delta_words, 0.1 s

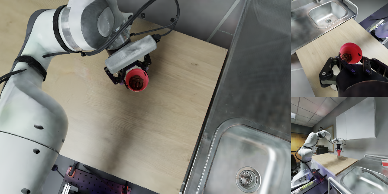R -29 690 147, 30 81 -51, -85 -1 -52, 70. Camera 869, 0 99 13, 100 0 0

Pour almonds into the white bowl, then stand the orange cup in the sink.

R left 13 down 6 away 27 tipaway 11 ccw 3 tipleft 7 close 40
